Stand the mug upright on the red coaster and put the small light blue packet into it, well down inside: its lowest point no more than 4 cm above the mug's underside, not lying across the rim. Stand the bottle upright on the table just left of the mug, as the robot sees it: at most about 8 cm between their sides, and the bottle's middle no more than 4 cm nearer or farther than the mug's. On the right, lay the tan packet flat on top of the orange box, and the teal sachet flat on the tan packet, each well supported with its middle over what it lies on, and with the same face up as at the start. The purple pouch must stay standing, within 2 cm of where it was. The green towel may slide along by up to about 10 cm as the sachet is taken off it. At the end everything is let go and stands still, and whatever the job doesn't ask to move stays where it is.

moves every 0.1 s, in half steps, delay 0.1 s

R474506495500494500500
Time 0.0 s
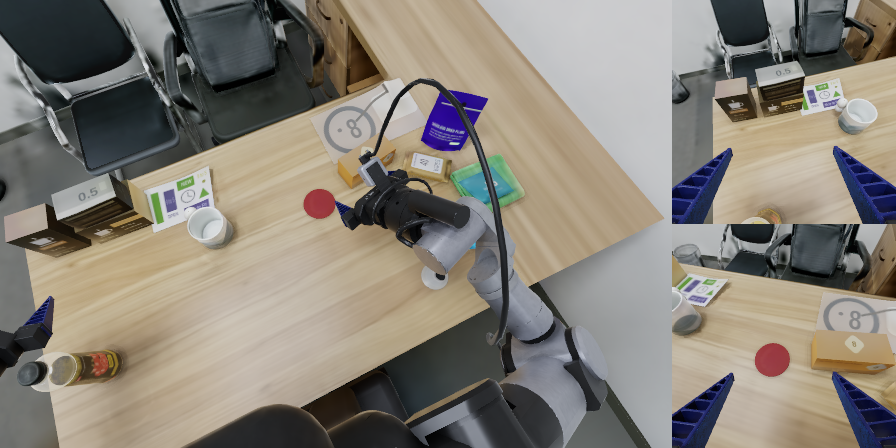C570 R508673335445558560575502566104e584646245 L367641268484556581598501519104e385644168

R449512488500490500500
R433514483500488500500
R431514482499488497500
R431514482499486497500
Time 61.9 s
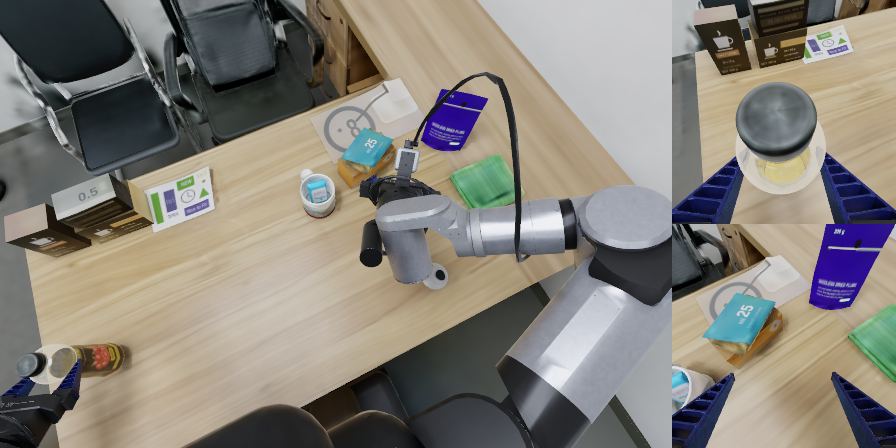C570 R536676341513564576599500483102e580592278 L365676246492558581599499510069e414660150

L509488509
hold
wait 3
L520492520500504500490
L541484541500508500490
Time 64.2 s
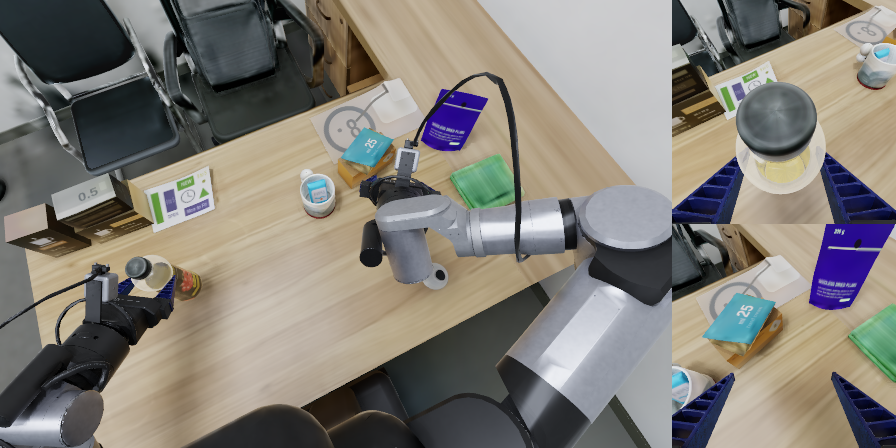C570 R536676341513564576599500483102e580592278 L410670288511558581599500487069e411664181

L556500550500508500490e490492542
L556498552500508500490e484488539
L554500551502510501490
L556500552502510501490
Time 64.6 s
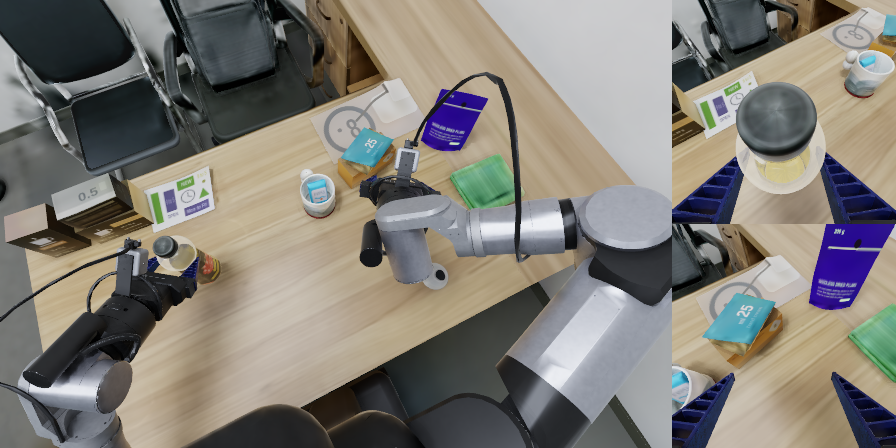C570 R536676341513564576599500483102e580592278 L421670298516557580598500481069e411663189

L556502552500508500490
L557500552500508500490e492482547
L556502552500508500490e486478544
L554504551500510500490
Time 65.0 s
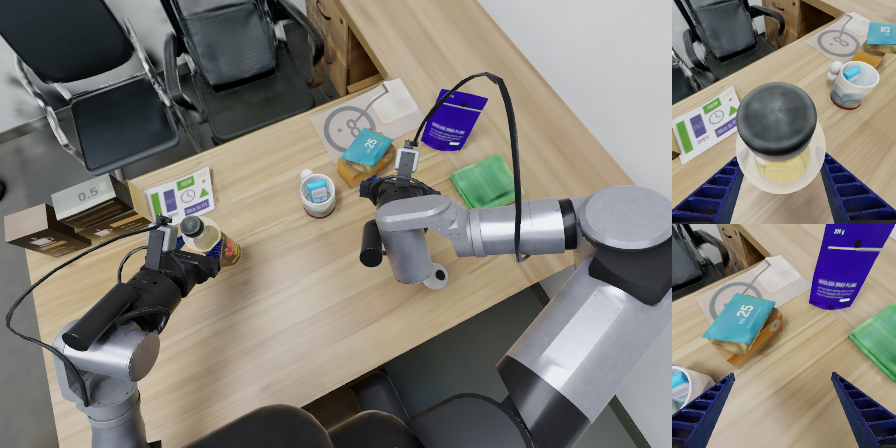C570 R536676341513564576599500483102e580592278 L432671308520558579597500476069e412661199

L554504551500508500490
L554506551500508500490
L556508552500508500490e495474544
L554510551500508500490e489470543
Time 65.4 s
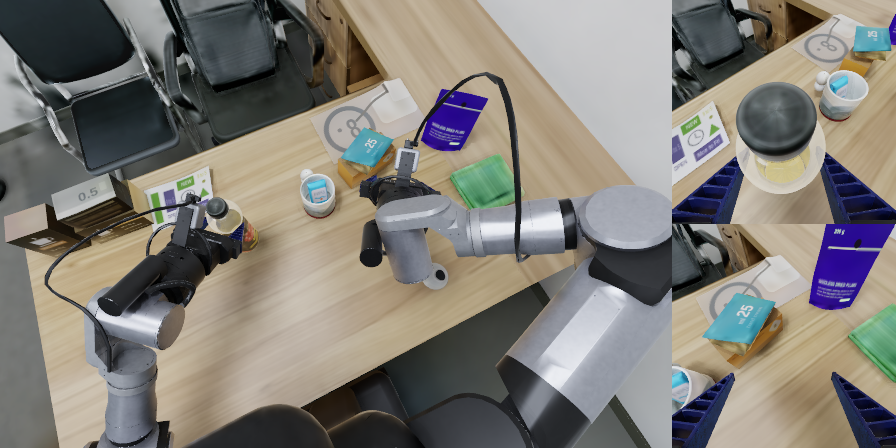C570 R536676341513564576599500483102e580592278 L443672319525558578596499471069e414657208

L550512549501510503490
L553512548500508500490
L555514549500508500490
L555516549500508500490e505466546
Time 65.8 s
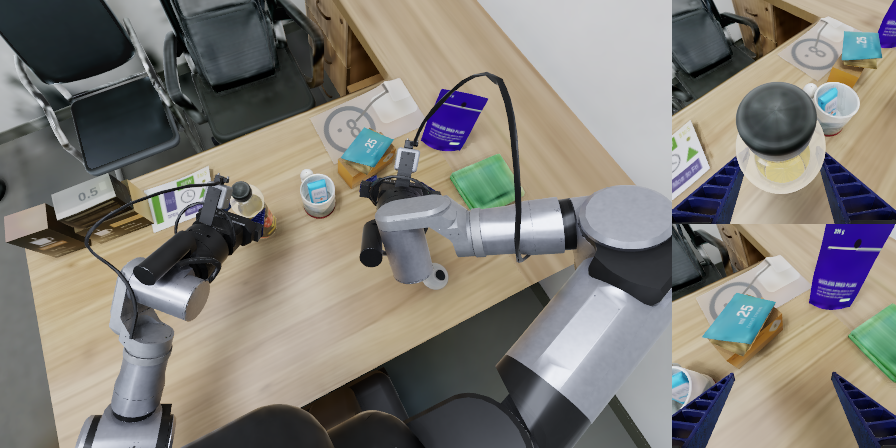C570 R536676341513564576599500483102e580592278 L455675330530557576593499464069e415652217

L544532540500508500490e494468537
L531544534501508503490
L516544518
L509530509
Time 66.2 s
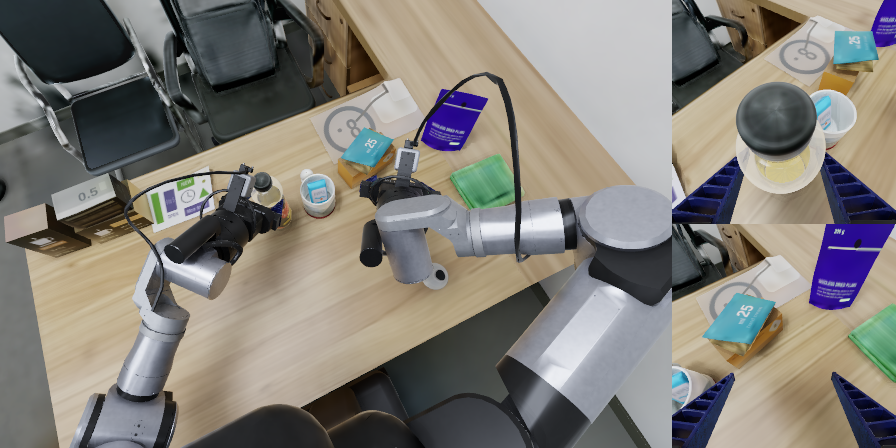C570 R536676341513564576599500483102e580592278 L461682335532558575592500460069e416648222

L501514503500502500536e487490505
L503506499500502500536e485490504
L497500501501500503527
L502500501500500500508
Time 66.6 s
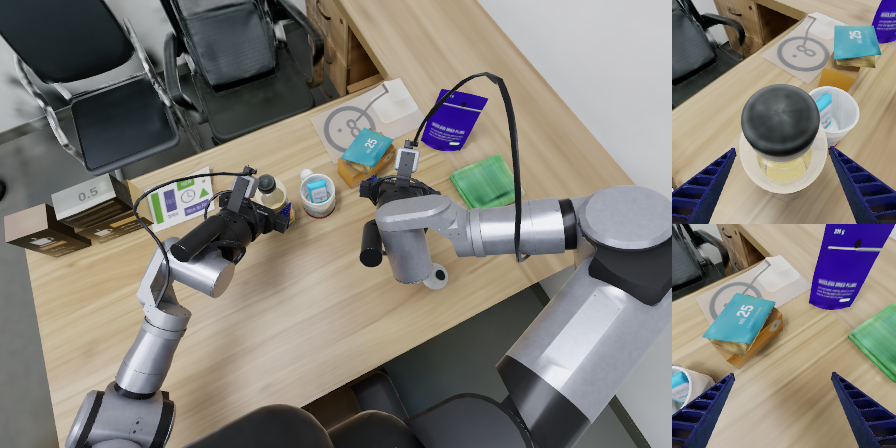C570 R536676341513564576599500483102e580592278 L461684335533557575592500460103e416647223

hold
hold
hold
L491492481
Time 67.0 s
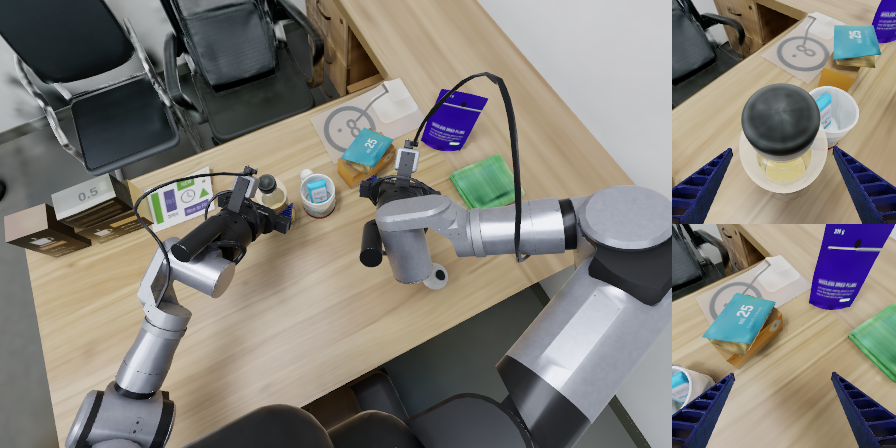C570 R536676341513564576599500483102e580592278 L461683335533557575592500460103e414648221

L482486461
L475484449
L477480448
L479476449e457502465
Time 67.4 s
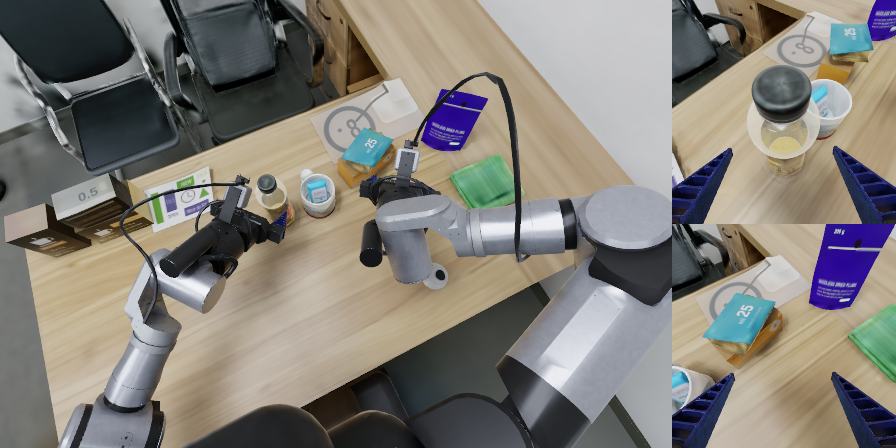C570 R536676341513564576599500483102e580592278 L457680327533557575592500460103e409649216

L480474452e458498468
L480468447
L479460444
L477454448
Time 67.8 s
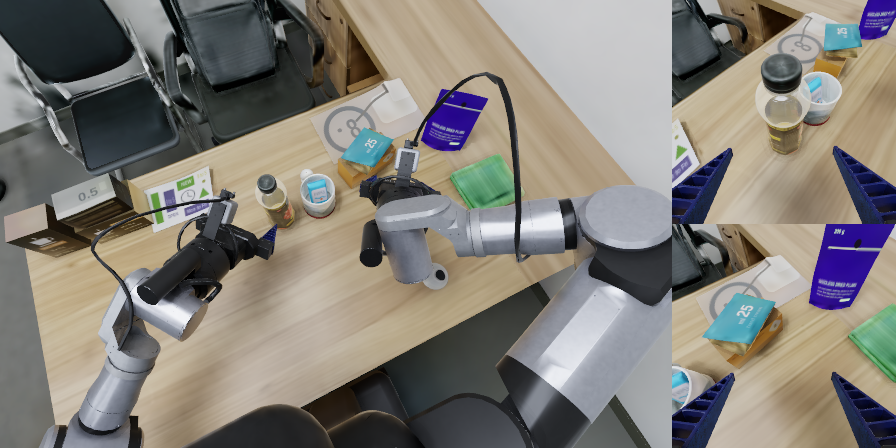C570 R536676341513564576599500483102e580592278 L453673316533558575592500460103e402649210

L478454451
L487474470
L496492489
L499502497
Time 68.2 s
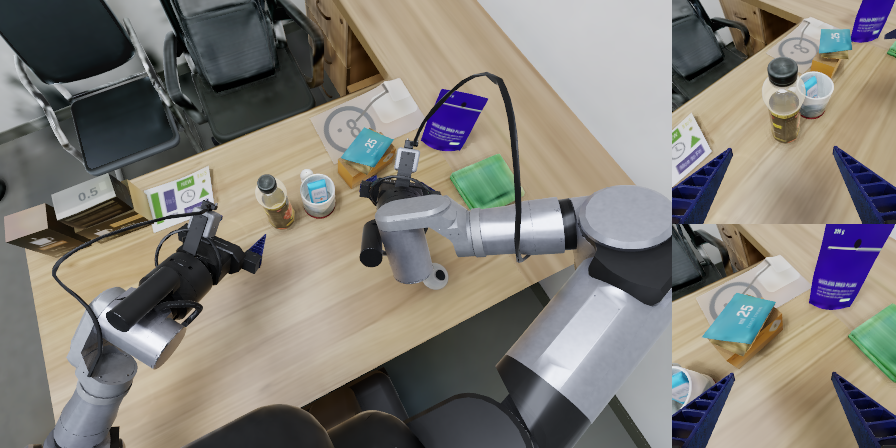C570 R536676341513564576599500483102e580592278 L450667310533557575592500460103e397648206

L499504497
hold
hold
hold
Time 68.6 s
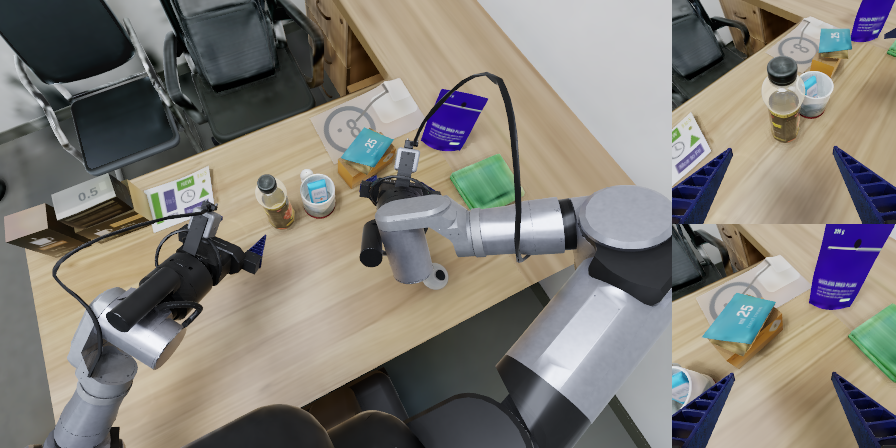C570 R536676341513564576599500483102e580592278 L450667310533557575592500460103e397648206

hold
hold
hold
hold
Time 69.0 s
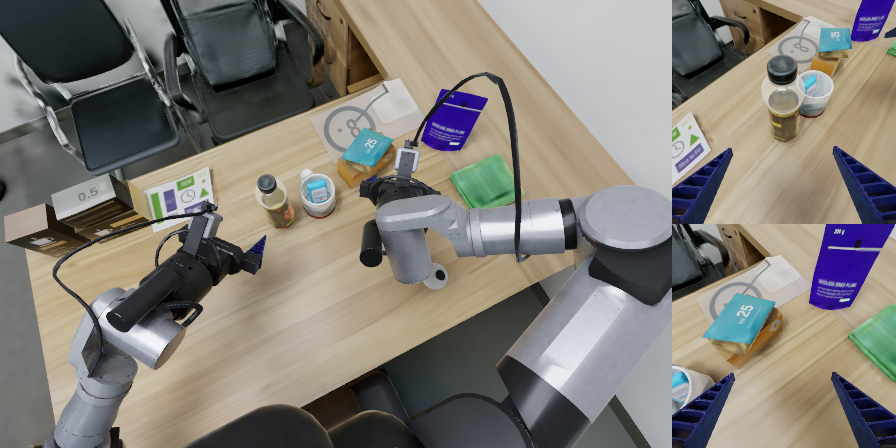C570 R536676341513564576599500483102e580592278 L450667310533557575592500460103e397648206

hold
hold
hold
hold
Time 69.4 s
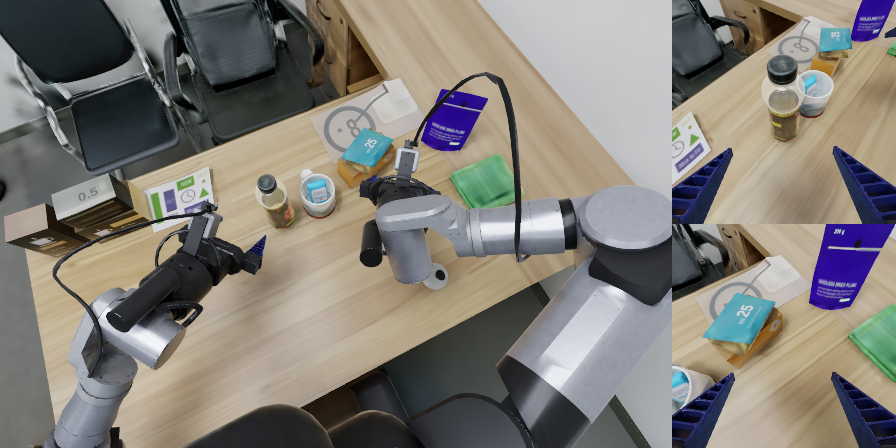C570 R536676341513564576599500483102e580592278 L450667310533557575592500460103e397648206

done
